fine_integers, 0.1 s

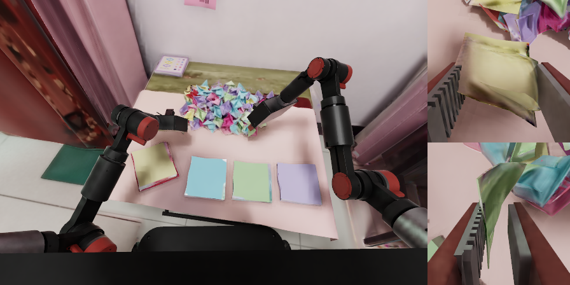R 573 -153 100, 14 37 -92, 58 -78 -23, 13. L 591 120 76, 52 -30 -80, -22 -95 22, 39. Base. Head 0 56. Camera 111 -3 673, 57 -1 -83, -1 -100 0
57334,-15331,9980,-26744,-8316,-3486,1252,59146,12049,7601,27380,-2107,8261,3934,0,0,0,-7,9784

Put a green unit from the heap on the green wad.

52948,-15493,9873,-25630,-6150,-2327,916,55945,14311,7754,27947,-1577,8851,3879,-22,2,0,-1,9776
